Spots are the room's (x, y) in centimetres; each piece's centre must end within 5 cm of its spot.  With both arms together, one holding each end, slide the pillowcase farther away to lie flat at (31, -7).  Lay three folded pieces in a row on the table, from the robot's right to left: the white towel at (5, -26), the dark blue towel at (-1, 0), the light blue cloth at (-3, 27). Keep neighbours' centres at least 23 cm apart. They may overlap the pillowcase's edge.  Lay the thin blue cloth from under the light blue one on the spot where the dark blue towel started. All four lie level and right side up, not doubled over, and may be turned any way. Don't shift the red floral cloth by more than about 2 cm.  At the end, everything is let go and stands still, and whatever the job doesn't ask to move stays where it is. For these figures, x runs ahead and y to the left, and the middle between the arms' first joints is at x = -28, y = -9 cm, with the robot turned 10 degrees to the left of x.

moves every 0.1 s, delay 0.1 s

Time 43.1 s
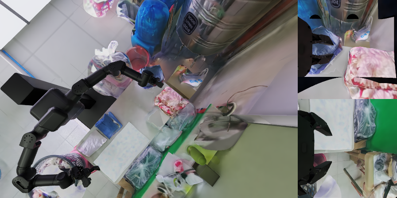C584 R379822102533586460432492427107e278746135 L531830330533592519450534421039e436750335

L496530500500497501500
L497529500499497501500
L497524499
L497518498
L498514497
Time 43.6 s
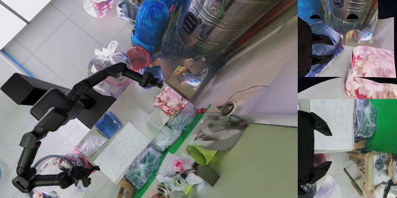C584 R379822102533586460432492427107e278746135 L530841332533592522453536420039e436754333

L497513497
L496511497
L495510496
L494508496
L494507496
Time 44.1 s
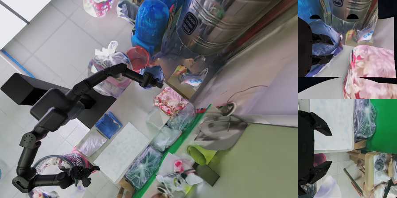C584 R379822102533586460432492427107e278746135 L531844332534592522453537419040e437755332

L494506496
L494505496
L494505496
L494505496
L494505496
L495505497
L494505497499499502484
L494505496499499502484
L494505496499500502462
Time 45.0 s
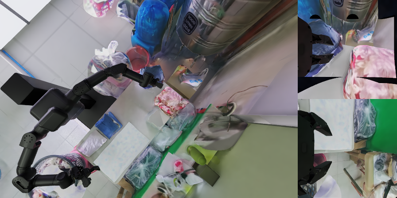C584 R379822102533586460432492427107e278746135 L531844332534591522454537419035e437755332

L494505497499500502469
L495505498499500502480
L495505499499499502491
L495505499500499502491
L495504499500500502491
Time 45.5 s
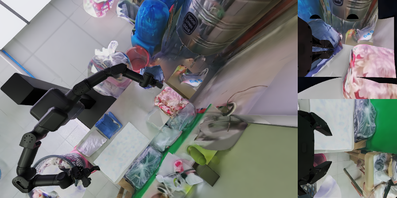C584 R379822102533586460432492427107e278746135 L531844331533592522454536419010e437755332

L495501499
L495497499
L495487500
L497479500
L500484500
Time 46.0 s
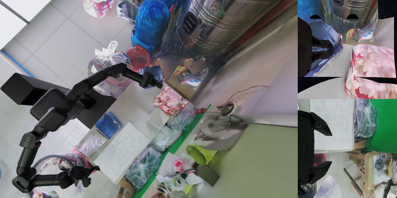C584 R379822102533586460432492427107e278746135 L530842331532592522453535419010e437754333

L501494499
hold
hold
hold
hold
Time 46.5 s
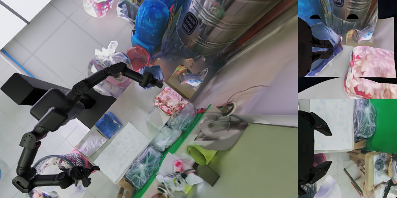C584 R379822102533586460432492427107e278746135 L530839331532592522453535419010e436753334

L496499495499501499491
L492499491498503499491
L482500479497508501491
L474500469498511501491
L467499461498514501491
L464498459498516502491
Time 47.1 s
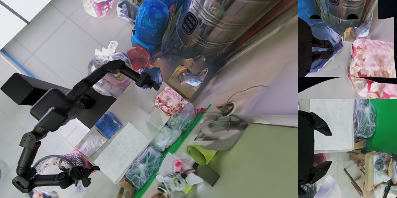C584 R379822102533586460432492427107e278746135 L522838324535592517444534424010e432750341

L461499459499516502491
L460500458499516502491
L459501459498517502491
L459502460498516502491
L457503461498516502491
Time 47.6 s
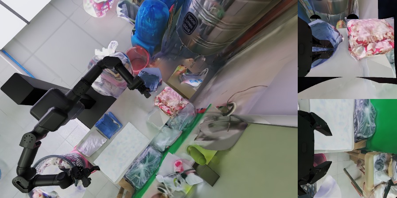C584 R379822102533586460432492427107e278746135 L504837305536593506425533443010e426745349

L456504461498517502491
L455504463499517502491
L455504464500516502491
L456502464499516502491
L455502465499517502491e500493499
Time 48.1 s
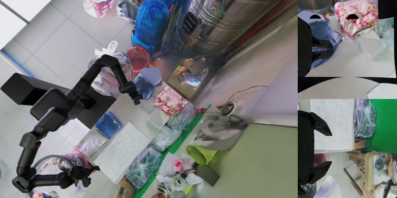C584 R379822102533586460432492427107e278746135 L483838287534594494411530466010e423743352

L455503467500517501491e502494498
L455503467500518501491
L455503466500518502491
L454502466499518502491
L454502466499518502491
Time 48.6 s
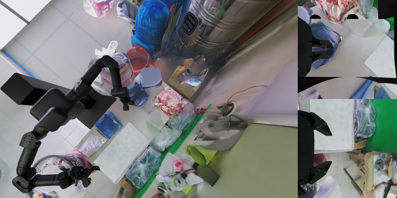C584 R379822102533586460432492427107e278746135 L461839271528595485404527494010e425743350

L453502468500518502491
L452503467500519502491
L453503468499519502491
L452507469499519502491
L452510470500519501491
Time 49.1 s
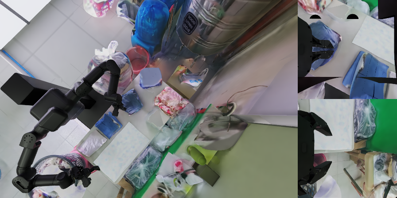C584 R379822102533586460432492427107e278746135 L439841255520595477406525525010e430752344

L453511473500518501491
L457510476500517501491
L469507484500512501491
L477506490500508502491
L490503496500504501491
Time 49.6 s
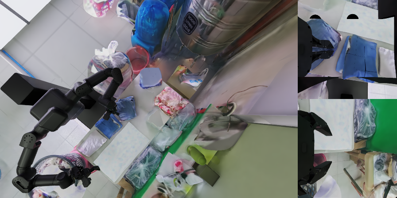C584 R379822102533586460432492427107e278746135 L420846244513595473416525548010e434763333

L495501499
L497499499
L498499499
L498499500
L498500500
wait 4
L499499500500500500507
hold
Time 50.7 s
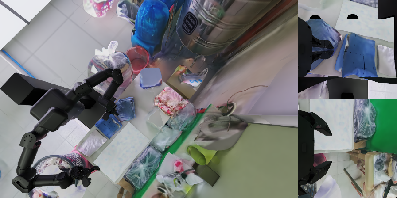C584 R379822102533586460432492427107e278746135 L419846244511595472417524550010e435764332

L499499500500500500521
L499498501501500500521
L500485501502503499526
L500473500503506498516
L507470501505512494510
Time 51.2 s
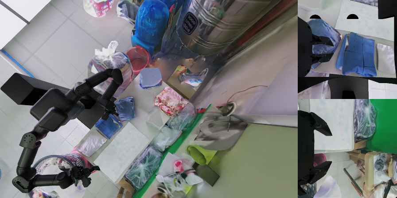C584 R379822102533586460432492427107e278746135 L418842245510596475418523553033e435762332

L511473505508516491500e515466485
L523482525506502494500e497467517
L538488539501488498500
L546493550499479500500
L547495552498476501500
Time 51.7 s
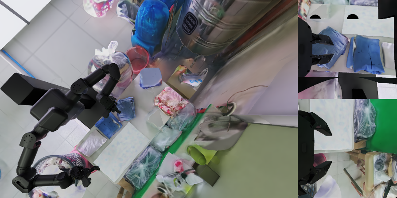C584 R379822102533586460432492427107e278746135 L428833256516597482421524556039e432750340

L548496553498475501500
L547496553498474502500
L545498549498474502500
L545498546498473501500e479488514
L542499542498472500500e488491507
